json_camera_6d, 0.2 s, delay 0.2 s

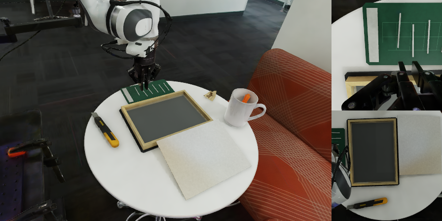R -87 -95 825, -10 74 67, 88 -25 40, 17. Camera 551, 9 -74 -67
{"arm": {"position": [-0.087, -0.095, 0.825], "rotation": [-0.458, -0.631, 0.626, 0.883, -0.246, 0.399], "gripper": 0.017}}

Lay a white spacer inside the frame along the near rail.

{"arm": {"position": [-0.110, -0.114, 0.848], "rotation": [-0.427, -0.634, 0.645, 0.900, -0.227, 0.373], "gripper": 0.018}}
